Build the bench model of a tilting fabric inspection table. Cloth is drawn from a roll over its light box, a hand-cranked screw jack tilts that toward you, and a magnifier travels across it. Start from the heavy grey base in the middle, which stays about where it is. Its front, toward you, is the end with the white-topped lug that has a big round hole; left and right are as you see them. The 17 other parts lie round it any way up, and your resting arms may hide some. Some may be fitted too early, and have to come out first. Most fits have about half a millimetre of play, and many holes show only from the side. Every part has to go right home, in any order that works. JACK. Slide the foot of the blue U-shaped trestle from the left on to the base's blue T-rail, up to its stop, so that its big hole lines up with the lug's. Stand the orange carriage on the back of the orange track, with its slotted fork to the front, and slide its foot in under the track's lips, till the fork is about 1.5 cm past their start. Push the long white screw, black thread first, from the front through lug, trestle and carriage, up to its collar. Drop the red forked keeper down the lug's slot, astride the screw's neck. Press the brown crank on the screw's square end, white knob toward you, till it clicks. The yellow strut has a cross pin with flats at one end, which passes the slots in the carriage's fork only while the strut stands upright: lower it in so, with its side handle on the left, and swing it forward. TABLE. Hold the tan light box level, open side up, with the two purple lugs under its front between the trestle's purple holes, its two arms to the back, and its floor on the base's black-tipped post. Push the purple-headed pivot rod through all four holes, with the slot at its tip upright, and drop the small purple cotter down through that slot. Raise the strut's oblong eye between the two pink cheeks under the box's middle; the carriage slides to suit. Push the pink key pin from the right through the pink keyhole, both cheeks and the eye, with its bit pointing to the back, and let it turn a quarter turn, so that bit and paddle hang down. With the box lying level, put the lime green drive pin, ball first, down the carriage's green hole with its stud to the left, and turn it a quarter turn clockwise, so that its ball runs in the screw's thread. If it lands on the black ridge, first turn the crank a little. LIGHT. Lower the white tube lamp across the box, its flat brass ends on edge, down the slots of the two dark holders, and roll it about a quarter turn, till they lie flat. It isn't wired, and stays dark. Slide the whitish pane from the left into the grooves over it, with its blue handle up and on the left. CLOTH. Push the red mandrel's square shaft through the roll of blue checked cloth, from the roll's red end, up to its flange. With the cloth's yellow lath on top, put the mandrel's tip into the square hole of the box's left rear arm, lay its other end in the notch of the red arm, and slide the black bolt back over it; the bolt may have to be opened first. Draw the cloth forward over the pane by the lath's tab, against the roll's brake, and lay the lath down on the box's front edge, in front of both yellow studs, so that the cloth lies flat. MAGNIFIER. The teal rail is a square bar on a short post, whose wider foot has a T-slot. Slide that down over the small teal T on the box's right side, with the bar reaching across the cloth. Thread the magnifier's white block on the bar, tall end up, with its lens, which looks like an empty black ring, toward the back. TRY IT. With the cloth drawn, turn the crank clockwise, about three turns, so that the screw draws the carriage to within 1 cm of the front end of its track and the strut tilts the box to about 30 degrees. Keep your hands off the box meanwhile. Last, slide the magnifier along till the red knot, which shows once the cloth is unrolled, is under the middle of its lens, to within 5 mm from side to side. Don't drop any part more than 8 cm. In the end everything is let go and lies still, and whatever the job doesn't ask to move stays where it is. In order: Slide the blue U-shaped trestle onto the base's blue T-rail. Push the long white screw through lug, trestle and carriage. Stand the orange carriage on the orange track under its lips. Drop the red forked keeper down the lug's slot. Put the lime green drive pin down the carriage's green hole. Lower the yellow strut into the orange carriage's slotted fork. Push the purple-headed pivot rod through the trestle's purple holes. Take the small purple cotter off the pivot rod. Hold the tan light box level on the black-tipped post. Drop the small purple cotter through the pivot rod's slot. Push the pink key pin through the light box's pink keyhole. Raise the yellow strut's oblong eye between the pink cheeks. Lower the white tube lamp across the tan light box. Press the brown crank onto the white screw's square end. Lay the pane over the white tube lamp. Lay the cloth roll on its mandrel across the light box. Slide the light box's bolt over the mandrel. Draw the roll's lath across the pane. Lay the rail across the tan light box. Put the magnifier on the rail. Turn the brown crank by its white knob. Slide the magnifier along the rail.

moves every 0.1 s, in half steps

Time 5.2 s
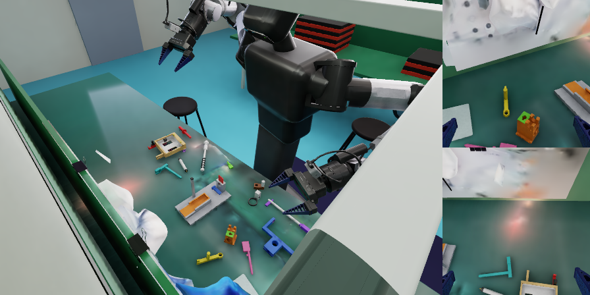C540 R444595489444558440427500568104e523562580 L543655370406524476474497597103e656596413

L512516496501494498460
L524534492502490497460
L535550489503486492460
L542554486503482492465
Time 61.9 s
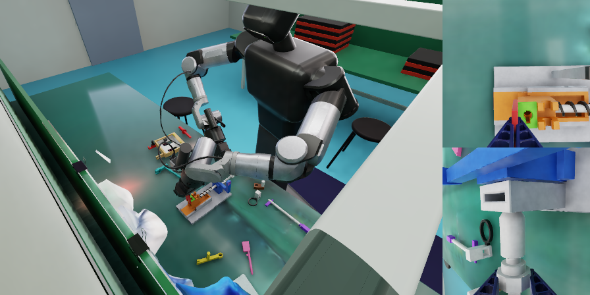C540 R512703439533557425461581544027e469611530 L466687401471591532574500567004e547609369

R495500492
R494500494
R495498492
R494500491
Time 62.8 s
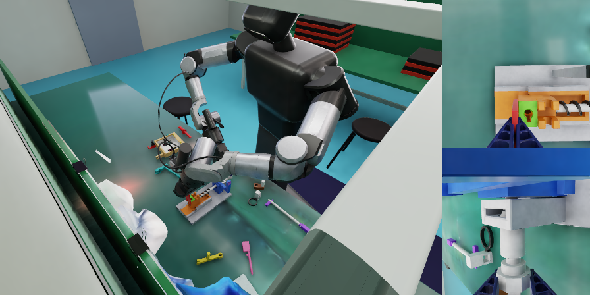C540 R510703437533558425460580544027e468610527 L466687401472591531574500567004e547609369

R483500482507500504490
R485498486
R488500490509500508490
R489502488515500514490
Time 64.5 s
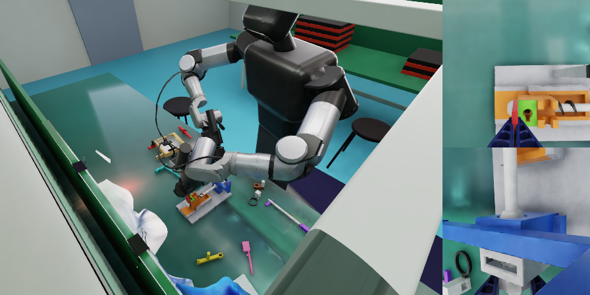C540 R504704431521576439448562559027e467609522 L466687401472591531574500567004e547609369

R500498500500500500516
R501498498500500500513
hold
hold
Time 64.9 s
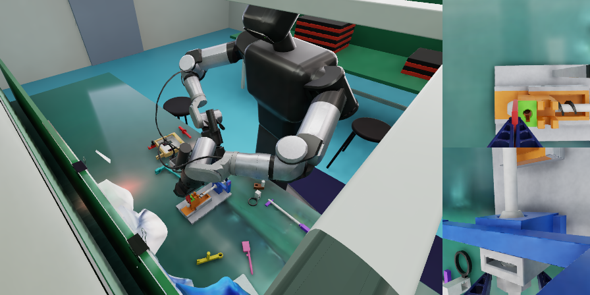C540 R504704431521576439448562559041e467609523 L466687401472591531574500567004e547609369

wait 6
R496488510
R492474521
R491466537504508498495 L500478500
R494464546506514494495 L498458499
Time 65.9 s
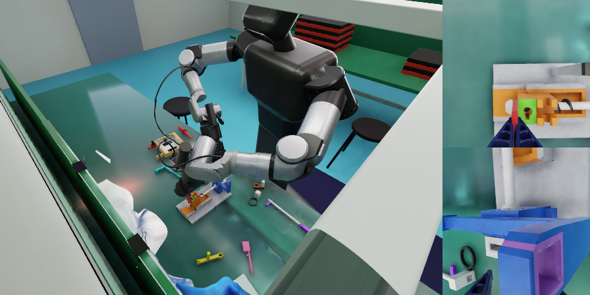C540 R502698435519577439451562562038e467605528 L467685401472591531574500567004e548608368

R502480537508520491500 L511444509502502497497
R506496525511524490500 L531444522505504492497
R510502518508520491500 L533450523505504492497
R505502518507520493500 L538468529502502494497
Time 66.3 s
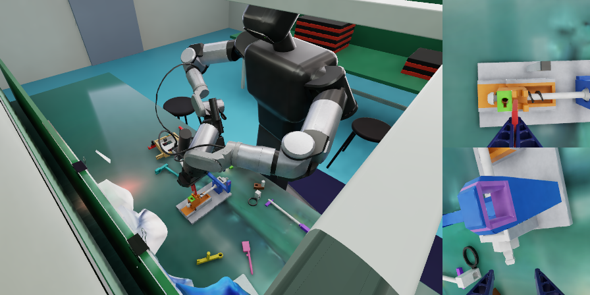C540 R502696440514579441465560572037e469606535 L473675404478591534575493566004e549604366

R506504520510522492500 L549484538499500494497
R507504519510522492500 L556494543497502493497
R507504519508522491500e520524525 L555504544497502498497
R507502519508522491500e520524525 L552508549498500503497e527520491
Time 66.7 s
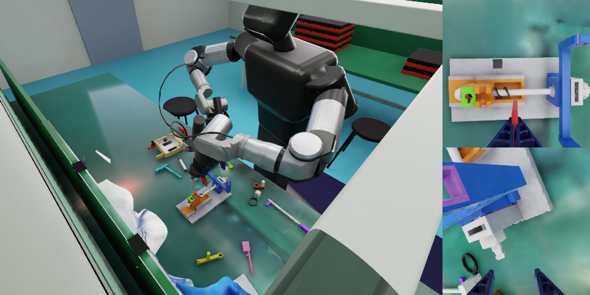C540 R503697443510582444479557579037e472610539 L482673412480592532574492567004e552602363

R507502519508522491500 L551508554e526524493
R508502517508520491500 L546510555501500506497
R507504519510522492500 L542514553501500510497
R508504517510522492500 L547518556502502508497
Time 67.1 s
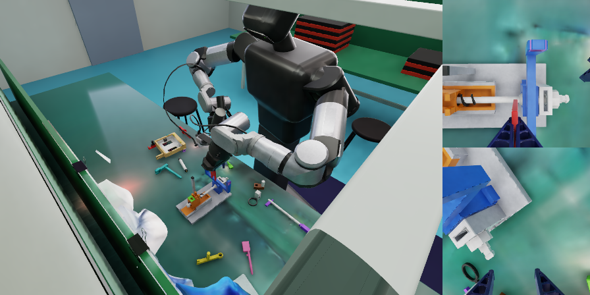C540 R503697447505585448499552586037e475613542 L492676424475591532574497568004e558608362

R511502516508522491500 L542534546501502506497
R509502520508522491500 L537550535500502504497
R510504518508520491500 L535552531498500503497
R509504520511524490500e521524511 L522528521
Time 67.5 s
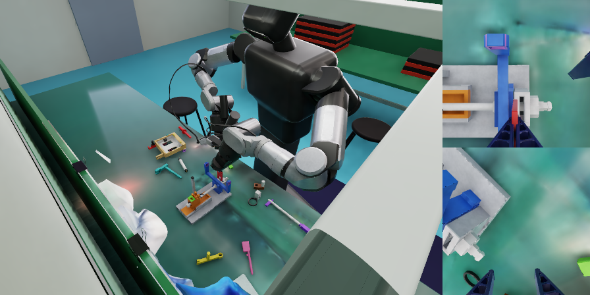C540 R504698451502588453517546587037e477616543 L499685430472591530574500568004e561613363

R509504523512530489500e525528513 L510508511
R513502525513534487500
R512502526513532487500
R513502525512532489500
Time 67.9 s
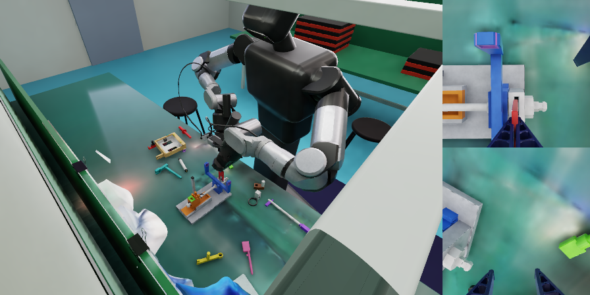C540 R505698456499592462542535584037e481620545 L499685430472591531574500567004e561614363

R512504526513532487500
R513504525513532487500
R510504525513532487500e525524506
R513502525513532487500e528526508
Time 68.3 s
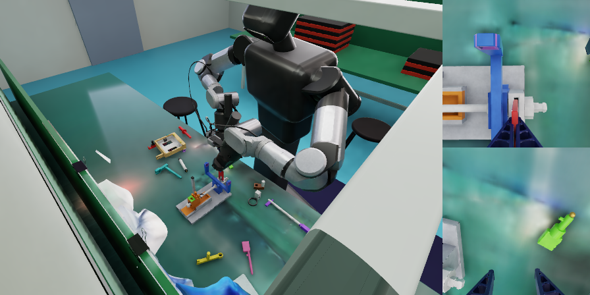C540 R507699461499596471564523573037e484624546 L499685431472591531574500567004e561614363

R512504526513534487500
R513504525513532487500
R513504525513532487500
R513502525512532489500
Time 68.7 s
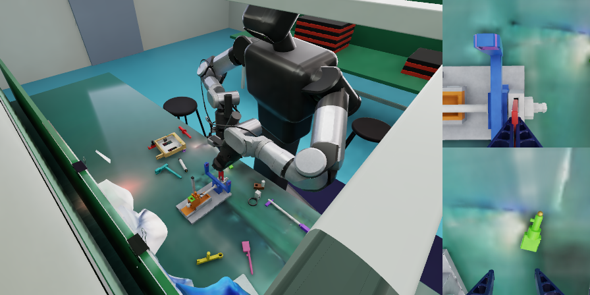C540 R508699466501598480583510555037e488627546 L499685431472591531574500567004e561614363

R512502526513532487500
R511510516509522489500
R506516509503510495500e521516504
R507518507502506497500e518514505
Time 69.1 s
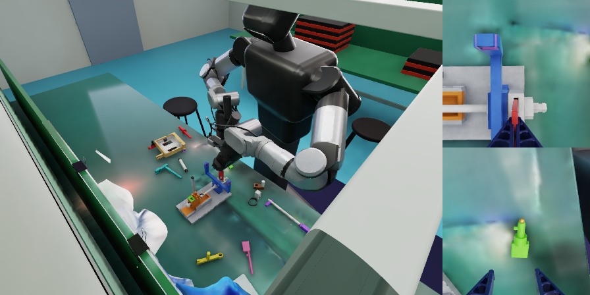C540 R509701468504599484590503544037e491629547 L499685431472591531574500567004e561614363

R506514506504506498500
R504512505504506498500
R506514506504504498500
R506514506502504497500
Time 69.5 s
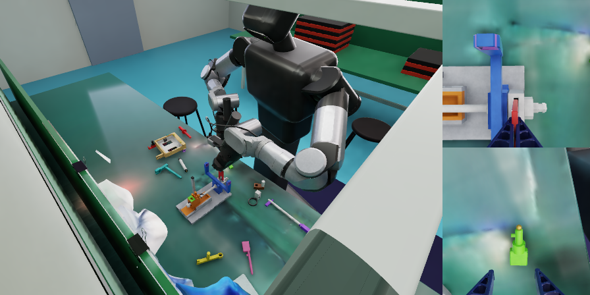C540 R509703469504599486592502540037e492631547 L499685431472591531574500567004e561614363

R507512504502504497500
R506508506
R505504503
R504502505
R505502503
R505502503
R503502502
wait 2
L500504500
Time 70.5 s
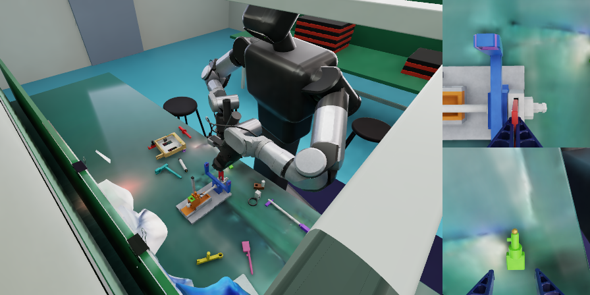C540 R510705469505599487592500539037e492631547 L499685431472591531574500567004e561614363

L500508500
L501506498
hold
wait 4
L498500496
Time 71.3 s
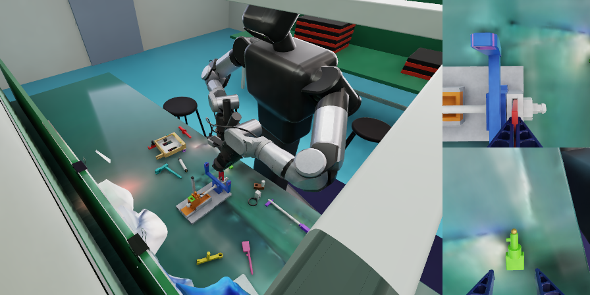C540 R510705469505599487592500539037e492631547 L499686431472591531574500567004e561615363

L499502494
L498500496
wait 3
L499502502
L499506502
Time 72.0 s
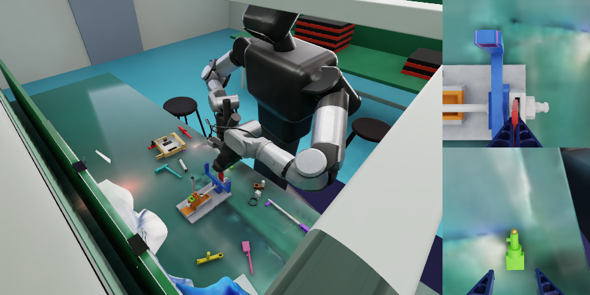C540 R510705469505599487592500539037e492631547 L499687430472591531574500568004e562615363

L501508503
L502510504
L503510502
L507510500
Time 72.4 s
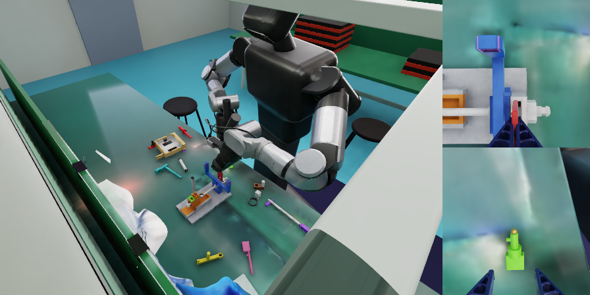C540 R510705469505599487592500539037e492631547 L498687431471590531574501567004e561615363

L507510500
L507510500
L508510498
L508510498
L508510498
L508510498
L508510498
L508510498
L508510498
L508510498
L508510498
L506506499
L500500500500500500497
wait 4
L506500499499500497497
L508496498
L507496497
hold
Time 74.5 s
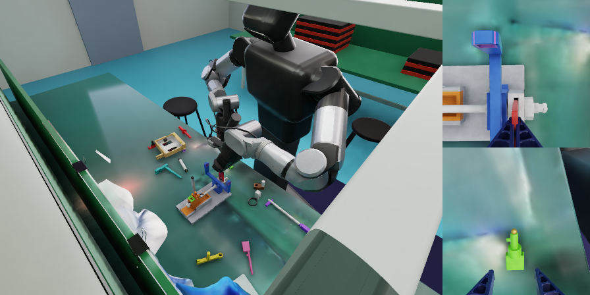C540 R510705469505599487592500539037e492631547 L499687431472591531574500567004e562615363

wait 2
L497498501
L496498502
L496498502
hold
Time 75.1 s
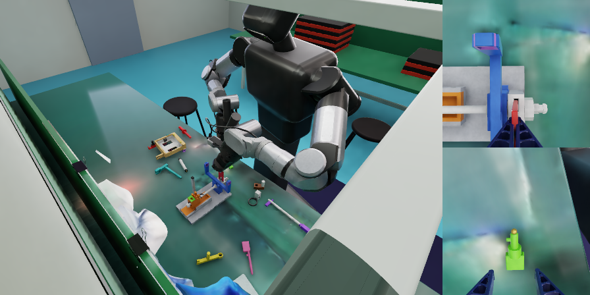C540 R510705469505599487592500539037e492631547 L499686431472591531574500567004e561615363

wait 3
L500504500
L500508500
L503510499
L504512500502502501497
L504510500
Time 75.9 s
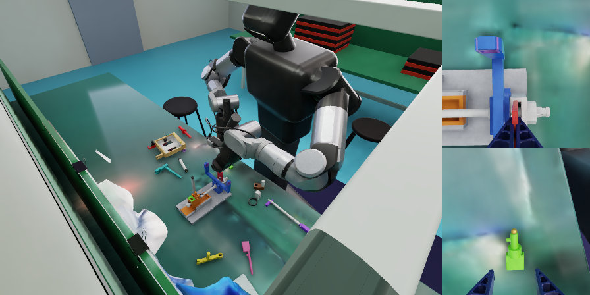C540 R510705469505599487592500539037e492631547 L498687431470590532574501567004e562615363

L508510498
L508510498
L508510498
L508510498
L508510498
L508510498
L508510498
L508510498
L508510498
L508510498
L508510498
L508510498
L504504498
L500500500
hold
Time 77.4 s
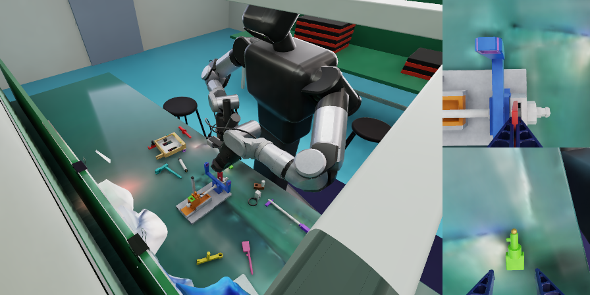C540 R510705469505599487592500539037e492631547 L498687431471590532574500567004e562615363

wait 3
L504498498
L508496495
L507496497
hold
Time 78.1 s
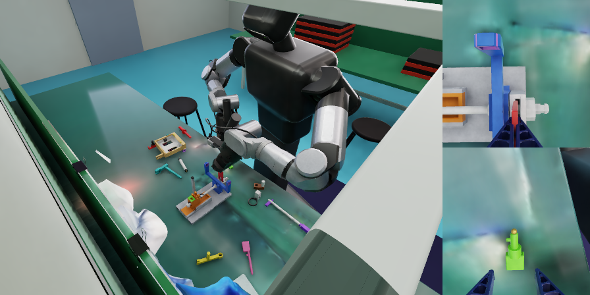C540 R510705469505599487592500539037e492631547 L499686430471590532574500567004e562615363

hold
hold
hold
L502500501
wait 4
L500504500
L500508500502498501497
L500510500
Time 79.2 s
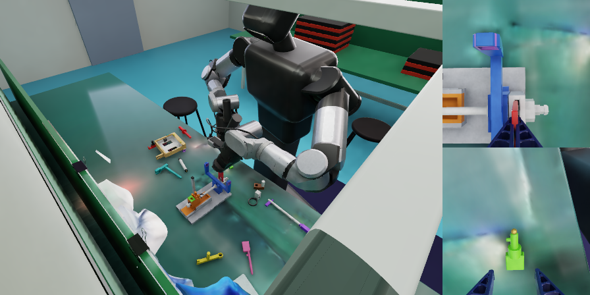C540 R510705469505599487592500539037e492631547 L499687431470590532574500567004e563615363

L500510500
L500508500
L499506497
hold
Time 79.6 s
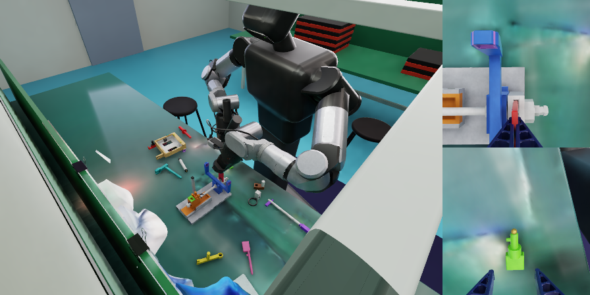C540 R510705469505599487592500539037e492631547 L499688431471590532574500567004e563616363

hold
L498510499
L498518499
L501520498
L501518498
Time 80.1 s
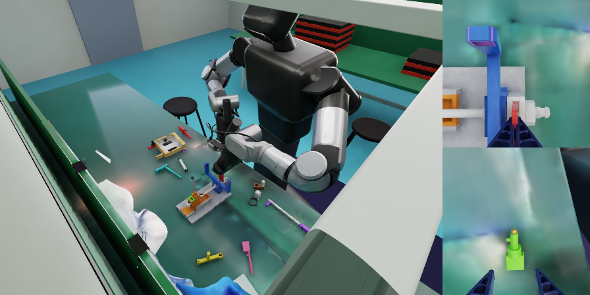C540 R510705469505599487592500539037e492631547 L499691431470590532574500567004e563617364

L500516500
L500514500
L500512500
L500512500
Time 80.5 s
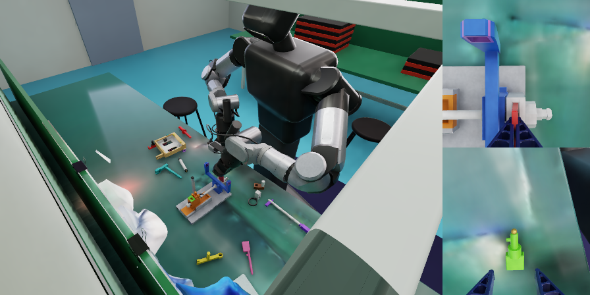C540 R510705469505599487592500539037e492631547 L499693431470590532574500568004e564618364

L500510500
L500506500
hold
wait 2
L500502500500500500514
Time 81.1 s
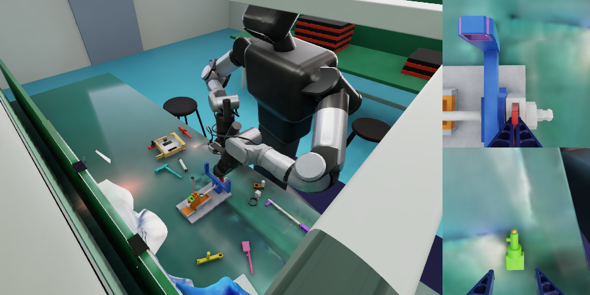C540 R510705469505599487592500539037e492631547 L499694431470590532574500568006e564619364

L500500500500500500511
L500500500500502500507
hold
hold
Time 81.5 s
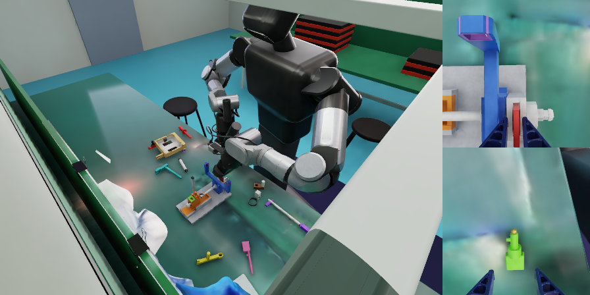C540 R510705469505599487592500539037e493631547 L499694431471590532574500567015e564618364

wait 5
R500514500 L506482494
R501524498 L510468488
R504526500 L508464488
R503520499 L505470492
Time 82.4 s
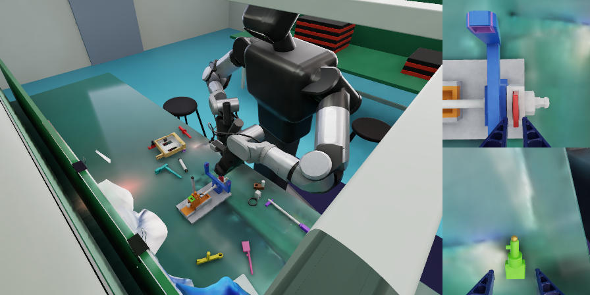C540 R510709469505599487592500539037e494632546 L501689429471590532574500567015e565615362

R503512499 L502482497
R501512498 L500492500
R501516498 L500498500
R502516501
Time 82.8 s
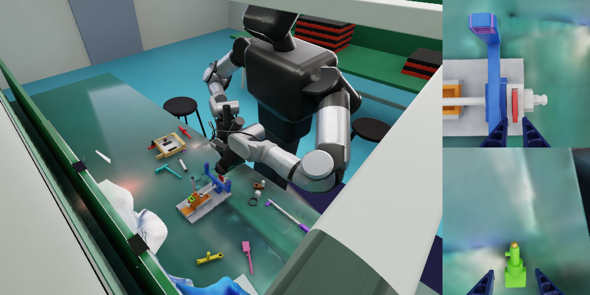C540 R510711468505599487592500539037e494633546 L502688428471590532574500567015e565614361

R502514501
R503512499
R501512498
R501512498
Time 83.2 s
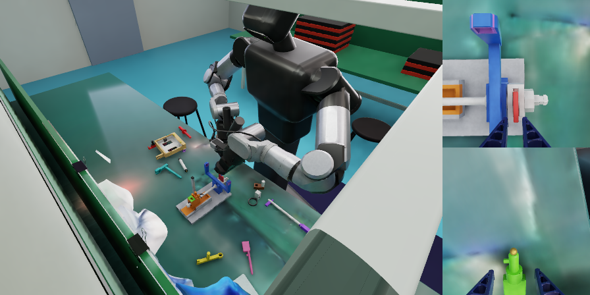C540 R511714468505599487592500539037e495634546 L501688428471590532574500567015e566614361

R500510500
R502504501501500498463
R502502501501500498463
R500500500500502500478e511506502
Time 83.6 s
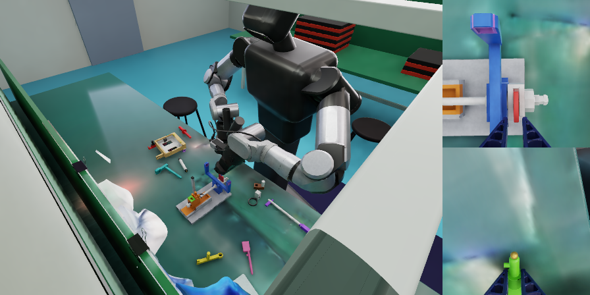C540 R511715468506599487592499539013e495634545 L501688428471590532574500567015e566614361

R497500501500502500488e511506502
R499500502500500500488
R500500500500500500488
hold
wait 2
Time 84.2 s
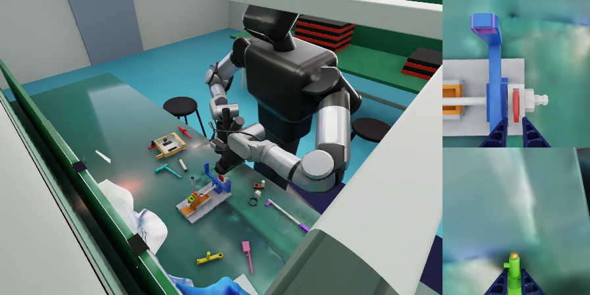C540 R511715468506599487592499539013e496635546 L501688428471590532574500567015e566614361

hold
hold
L499492497503496507522
L496484495506492513522
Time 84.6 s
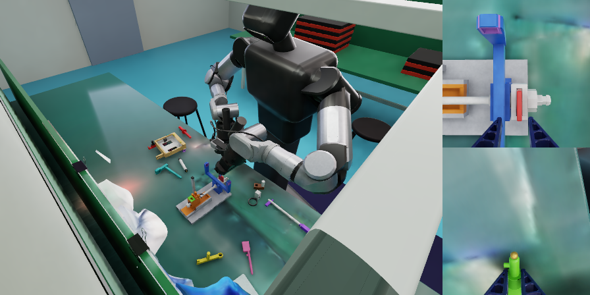C540 R511715468506599487592500538013e496635546 L501686427467589532573502568030e569614360

L494472494511490524511
L489462491514488530500
R500478500 L489458488515488529500
R500454500 L485454486516488531500
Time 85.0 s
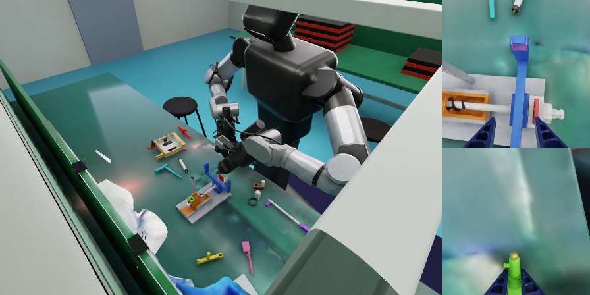C540 R511712468506599487592499538013e496634546 L497678425445576536565511575036e582613357

R492440483494498498490 L485460483515492529500
R483438468489496495490 L491468485515496521500
R476440463486496496490 L487468483513496520500
R474444460484498495490e488492500 L487474480513500520500
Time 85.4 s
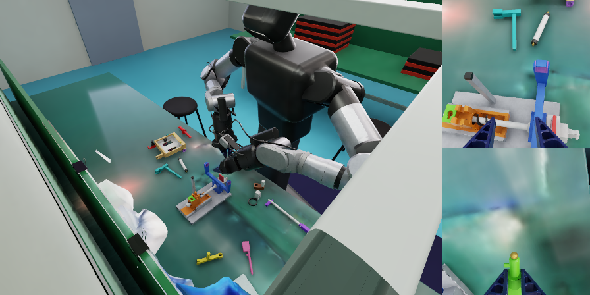C540 R508699462510597480591499541013e491631545 L494670421432560542561514578036e593610356

R476446456484496492490e490496496 L488478478514504519500
R475448453482498491490 L487482475514502516500
R480468468489500495490 L494494484508500510500
R479468473490498496490 L493498493509504508500
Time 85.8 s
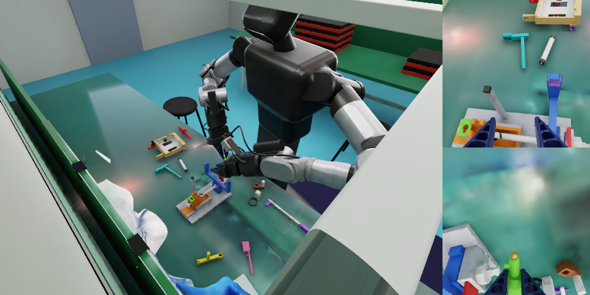C540 R505690454516594470590498543013e489630544 L492666418427549549561514578036e596605354

R481456462485496493490 L491496499516508512500
R471448453483498494490 L485494493517508513500
R479468473490498496490 L493500493510504506500
R474456462487498494490 L504482498505512503500
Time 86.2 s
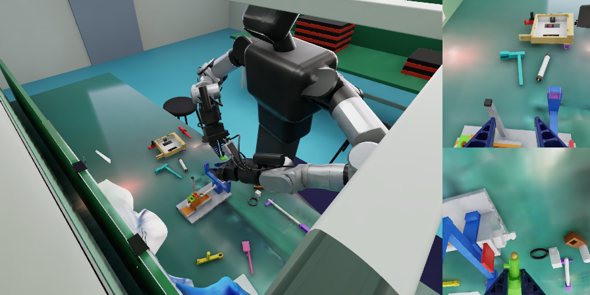C540 R501681447522590462589498546013e486628542 L491664418427538557565510575036e590598352

R485466471490498494490 L510474504506514502500
R471452456484498495490e493502481 L512460496506520502500
R472432440477494488490e489504469 L525448490509530494500
R458420428474496488490 L527442472501534491500
